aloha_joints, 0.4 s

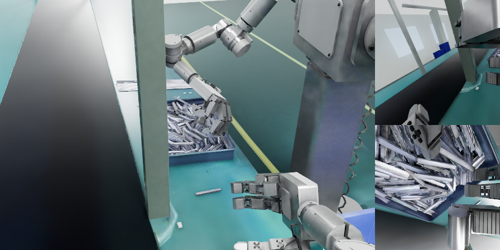R joints -56 81 -137 57 107 -86 44, 359 -151 85, 31 17 -94, 16 -98 -12, 66, tips -58 -53 144, -83 -139 146, -48 -138 137, -5 -90 64. L joints -82 -47 -129 91 -113 -125 -10, 368 430 209, 94 1 -33, 1 -100 1, 128, tips -61 48 147, -94 190 126, -73 218 119, -11 105 32. Camera 510 944 710, -7 -87 -49, -100 8 0
[-1.437, -0.812, -2.252, 1.584, -1.971, -2.177, -0.180, 0.99, -0.061, 0.048, 0.147, -0.094, 0.190, 0.126, -0.073, 0.218, 0.119, -0.011, 0.105, 0.032, -0.972, 1.415, -2.399, 0.995, 1.870, -1.508, 0.769, 0.53, -0.058, -0.053, 0.144, -0.083, -0.139, 0.146, -0.048, -0.138, 0.137, -0.005, -0.090, 0.064]

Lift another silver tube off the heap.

[-1.437, -0.812, -2.252, 1.584, -1.971, -2.177, -0.180, 0.99, -0.062, 0.047, 0.147, -0.094, 0.190, 0.126, -0.074, 0.219, 0.119, -0.011, 0.105, 0.032, -0.972, 1.398, -2.404, 1.036, 1.881, -1.500, 0.796, 0.52, -0.058, -0.053, 0.145, -0.082, -0.139, 0.145, -0.047, -0.138, 0.137, -0.006, -0.090, 0.064]
